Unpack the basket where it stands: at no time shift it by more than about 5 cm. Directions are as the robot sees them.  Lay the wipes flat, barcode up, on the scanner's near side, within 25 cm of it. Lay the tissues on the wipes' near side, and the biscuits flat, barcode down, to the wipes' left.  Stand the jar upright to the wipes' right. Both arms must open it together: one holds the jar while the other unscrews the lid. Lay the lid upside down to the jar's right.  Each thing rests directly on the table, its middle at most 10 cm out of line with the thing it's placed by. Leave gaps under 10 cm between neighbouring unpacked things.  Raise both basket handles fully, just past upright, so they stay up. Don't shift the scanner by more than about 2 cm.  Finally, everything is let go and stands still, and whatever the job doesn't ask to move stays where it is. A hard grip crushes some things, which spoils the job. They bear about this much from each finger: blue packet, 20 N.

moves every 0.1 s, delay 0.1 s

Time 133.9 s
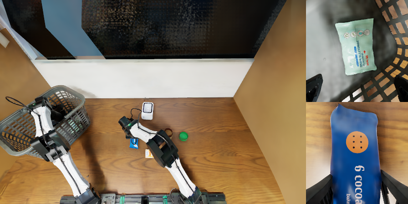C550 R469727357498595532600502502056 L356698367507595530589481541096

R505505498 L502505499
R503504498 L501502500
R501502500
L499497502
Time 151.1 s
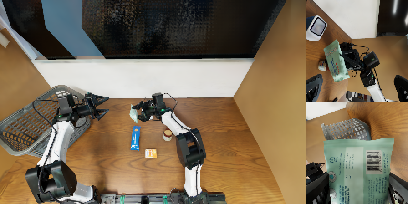C550 R470676370409539515532588464068 L438644362581520555523403502097

R528547489522498460490 L459507518525501534500
R530546489519497459490 L458507518524502536500
R533545490517495458490 L454510517522503538500
R535544490515495457490 L452512517520504539500
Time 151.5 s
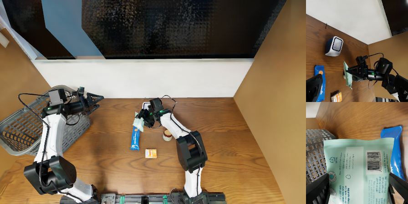C550 R478692366431569521566572478068 L427642365572533561553417484097

R537543490513493457490 L447516516518507541500
R539543490511493457490 L445520515516508542500
R539544491509493458490 L441525514515511543500
R540548490507493458490 L439529512512512543500
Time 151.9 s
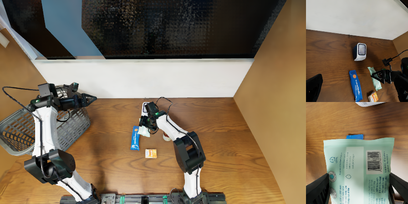C550 R487703363462588527591542493068 L413643368559549564579446469097

R536549491504495463490 L440532512509514540500
R533551491501496467490 L443535510506514537500
R526547493499498477490 L453534508503513530500
R519540494499499484490 L462531506501511524500
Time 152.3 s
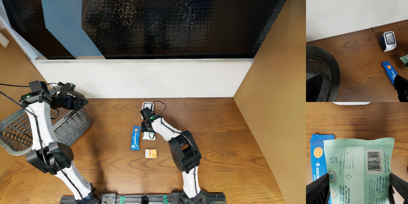C550 R495714362490594532599511501068 L396648371543564564589483457097

R513535495499500491490 L475524503500508514500
R509534495498500494490 L484519502499505507500
R507534493497500495490 L490516500498503502500
R507535492496501495490 L492515500497502500500
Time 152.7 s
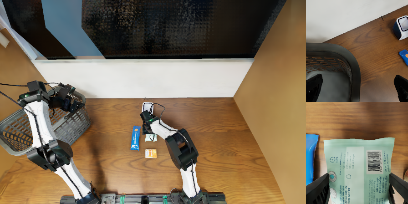C550 R497722363496594534600504503068 L390651372537569563586500449097

R508528491497501496490 L493516500496501499500
R507522491497501496490 L492516501496500498500
R507517491497501497490 L494514501497500498500
R506515492497501497490 L497508500
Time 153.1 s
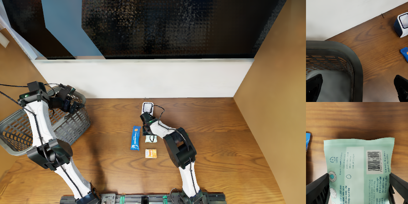C550 R497725363497594534600503502068 L389653372537570561586499449097

R506515491497501497490 L500502499
R506515492497501497490 L501501499
R505514492498501497490 L501501500
R503509495
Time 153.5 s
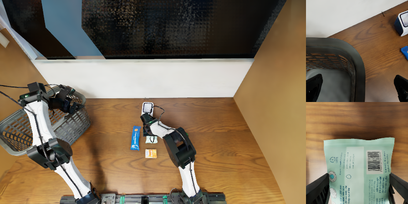C550 R499727362498595532600501502068 L388654372537570560586499449097

R501503498
hold
hold
hold
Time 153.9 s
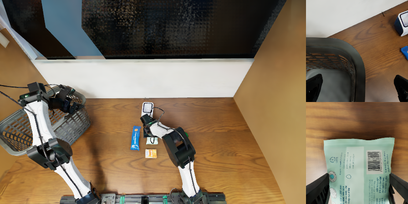C550 R499729361500595531600499502068 L388654372537570560586499449097

R499500500500500501530 L501501500500500499460
R499500500500500501530 L501501500499500499460
R500500499500500500518 L501501500499500499460
L500501500500500500471
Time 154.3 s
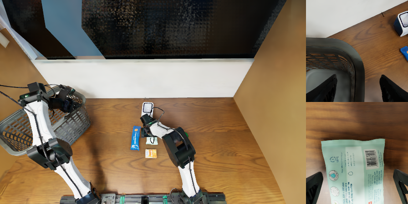C550 R499729361500595532600499502096 L388655372538570560586498449052

L500498501501500501483
L500497500
L500497500
L500497500
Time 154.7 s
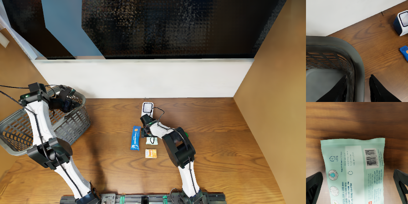C550 R499729361500595532600499502096 L388655372538571560586497449030

L500497500
L500497500
L500497500
R500481498 L502502501
R500464496 L503508502
R498451497 L506513500
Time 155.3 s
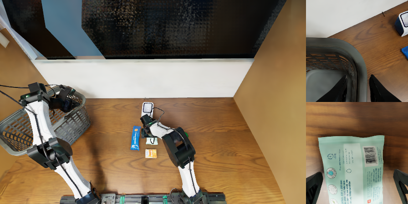C550 R500729358502596528600497502096 L388656373538570561586498449030

R492439507506500504500 L508511498
R490449512508500505500 L509507497
R493465511507500504500 L509512498498501500500
R496479507504500503500 L509512498496501499500
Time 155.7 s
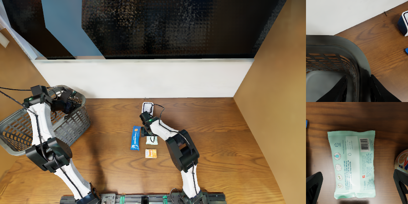C550 R500719357502596529600497502096 L387659373537569563586501449029

R497483506503500502500 L509512498496501499500
R496483506503500502500 L509512498495501499500
R496483507503500502500 L508512498495501499500
R496484507504500503500 L508512498495500499500
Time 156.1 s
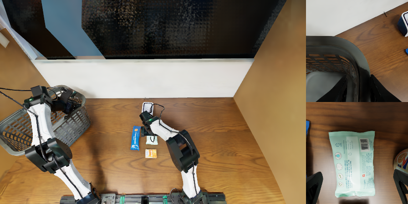C550 R500718357502596529600498502096 L388659373537568563586501449029

R497488505503500502500 L508512498495500499500
R499492502 L507512498495500499500
R499497502 L505511499496500499500
L503510499496500500500
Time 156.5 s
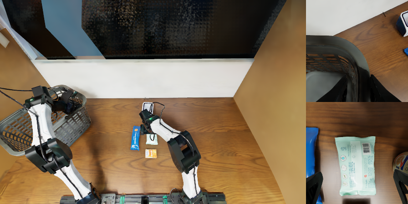C550 R499714359500595532600499502096 L389660373538568563586500448029

L502509500496500500500
L500509500497500500500
L500508501
L498507501
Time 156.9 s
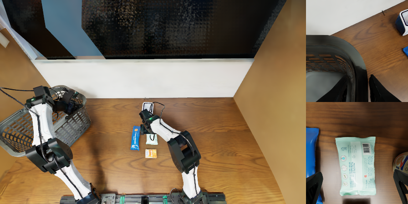C550 R499714359500595532600500502096 L390661373538570561585499448029

L496501502
L496501502
L496501502
L496501502
L496501502
L496501502
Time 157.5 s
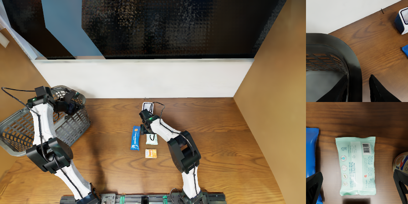C550 R499714359500595532600500502096 L391662373538570560585498448029

L497501501
L497501500
L497501500
L498501500
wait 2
L499500500500500500495
L499499500500500500495
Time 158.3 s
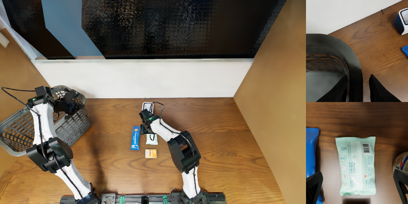C550 R499714359500595532600500502096 L390662373539570560585498448028

L500499500500500500494
L501499500500500500494
L501499499500500500494
L501499498499500500494
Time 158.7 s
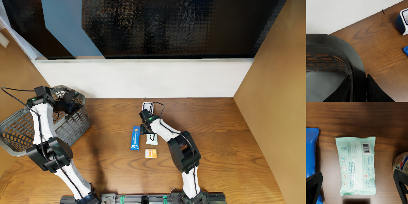C550 R499714359500595532600500502096 L390662373538570560585498448021

L501499498499500500494
L501499499500500500495
L501499499500500500507
L501499498
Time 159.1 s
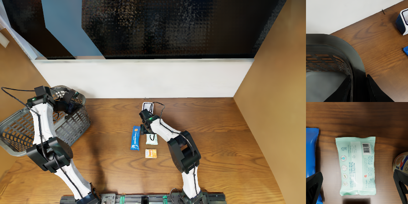C550 R499714359500595532600500502096 L390662373538570560585498448020

L501499498
hold
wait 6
L500499499500500500514
L500499499500500500508
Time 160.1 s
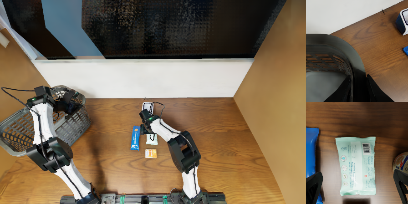C550 R499714359500595532600500502096 L390662373539570560585498448022

hold
L498499501
hold
hold
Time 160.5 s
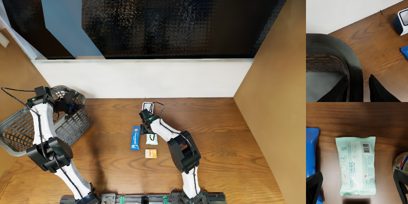C550 R499714359500595532600500502096 L390662373540570560585496448029

hold
L499498501
L499497501
L499497501
L498497501
L498497500
L498497501
L499497501
L500496502
L503492502503501499500
L504491502503501498500
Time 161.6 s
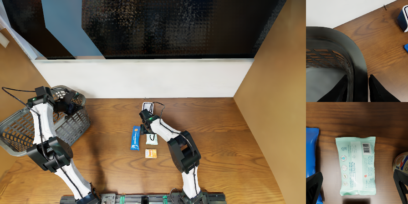C550 R499714359500595532600500502096 L389663373536573558586498449028

L504492501503501498500
L504493501503501498500
L504494501502501498500
L503495500
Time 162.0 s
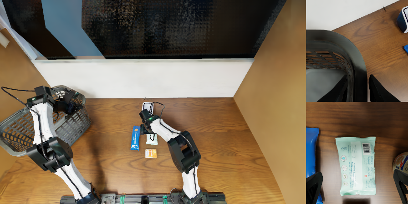C550 R499714359500595532600500502096 L389663373537572559586498449028

L502496500
L501497500
L501498500
hold
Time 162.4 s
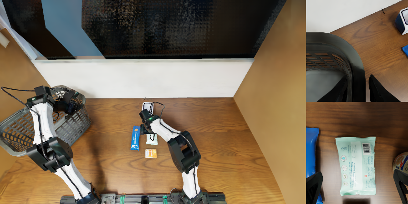C550 R499714359500595532600500502096 L390662373538571559586497448028

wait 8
L501499499500500501495
L502499499500500501495
L502499499500500500494
L502499499500500500494
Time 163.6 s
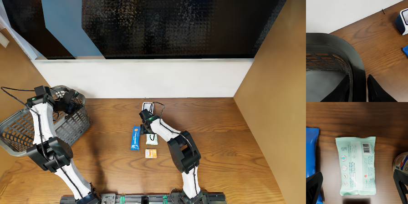C550 R499714359500595532600500502096 L390662373538570560586497448022

L502500498500500500494
L502500498500501500494
L502500498500501500494
L502500499500500500494
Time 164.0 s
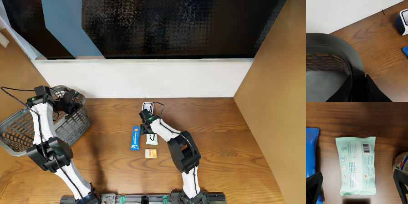C550 R499714359500595532600500502096 L390662373538570560586497448017

L501500499500500500494
L501500498499500500495
L501501499499500501495
L501500499500500501507
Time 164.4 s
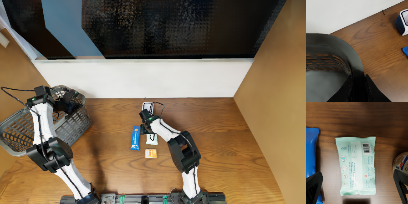C550 R499714359500595532600500502096 L390662373538570560586498448016

hold
hold
hold
hold
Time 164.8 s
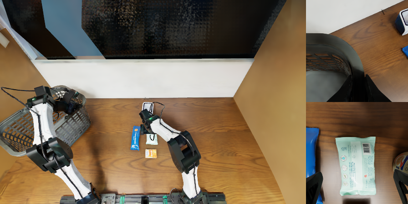C550 R499714359500595532600500502096 L390662373538570560586498448016

R500485493504499501500 L500498498503499498500
R500470486507498503500 L500496497507499495500
R518455476512498503500 L500490495513498490500
R535442472516498504500 L500484495518499484500
R557447472517501503500 L500478493520500480500
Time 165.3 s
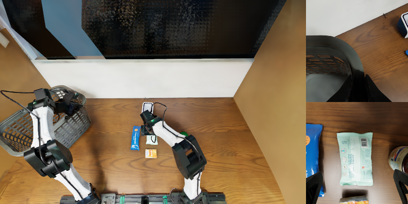C550 R502704352495592538600504504096 L390661373538562569586503450016

R572459475516503500500 L499473492521501479500
R581473474514504498500 L500472491519501480500
R580479473514504497500 L499475491516502482500
R578481471515504496500 L500478492512502485500
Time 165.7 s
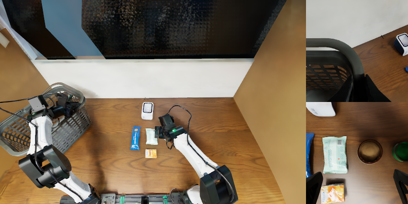C550 R525692346496585553600506498096 L389656372544541580587504451016

R575482469515504495500 L500479492510503487500
R566486470515504494500 L501484493506503489500
R558489472514503494500 L501487494503503491500
R542495476511501494500 L502489494502503493500
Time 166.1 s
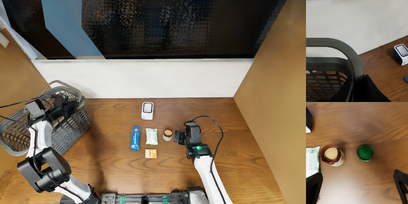C550 R552683338506574568599505486096 L389653372546530584587502451016

R530498481508500495500 L501490495502503495500
R513502489504497497500 L500491496502502495500
R503505495502496498500 L500491496502502496500
R497507498500496499500 L501493497502502497500
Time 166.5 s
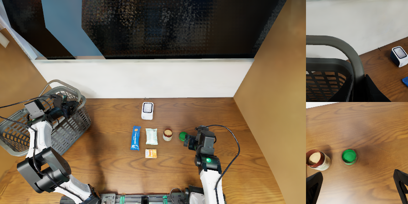C550 R563681333511567574599502483096 L389652371548527583587499450016

R498507497 L501495497
R499506497 L501496499
R499506497 L501497499
R500504498
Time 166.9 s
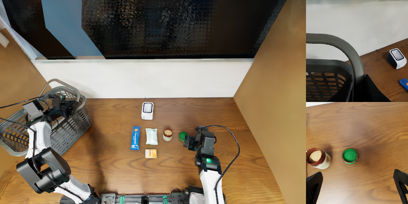C550 R562682333510567574599502485096 L389651370549525583586498449016

R500502499
hold
L500499500500500501540
L500499501500500501540
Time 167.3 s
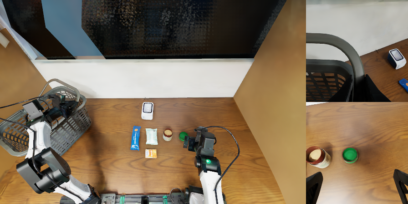C550 R562682332510567574599502486096 L389650370550525583586498449026

L498502502499499501524
L495508504498498501505
L495509504
L495509504
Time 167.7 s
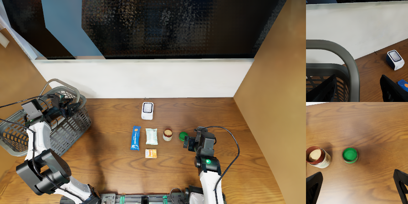C550 R562682332510567574599502486096 L390648369551524583585499448059

L495508504
L495508504
L495502501499497502500
L495495498500496505500
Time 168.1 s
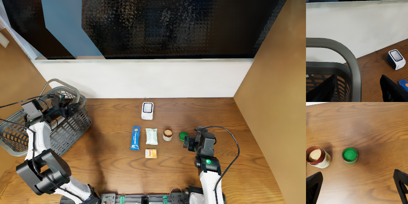C550 R562682332510567574599502486096 L389649370549525583586499449059

L500494496502490513500
L505492496504486521500
L509492494505480528500
L510495495505476532500
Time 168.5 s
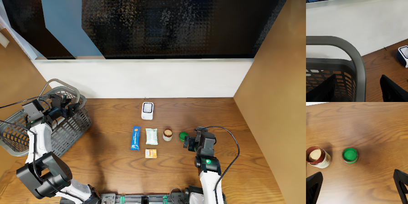C550 R562682332510567574599502486096 L389648369537530588590511458059

L504502496504473533500
L497507496503470533500
L492509496502469532500
L490509494502468532500
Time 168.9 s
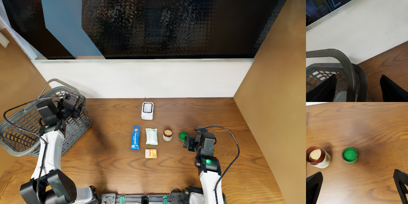C550 R562682332510567574599502486096 L395646370507531595587544479059

L487506494502470530500
L484505493502471527500
L477505502501477520500
L474506509500482513500
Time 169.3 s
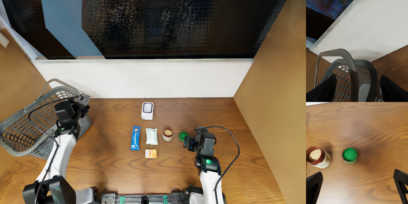C550 R562682332510567574599502486096 L395646371475523594573569502059

L476510518498488507500
L481510523498493504500
L489498516501497503500
L494491507503498502500
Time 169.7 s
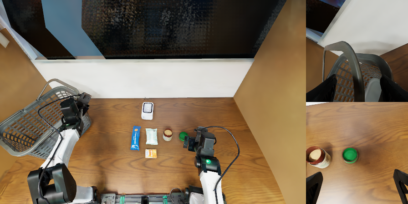C550 R562682332510567574599502486096 L389651377463525590567574507059

L491482499505498500500
L486475496507497499500
L483472491512495496500
L484473487516493493500
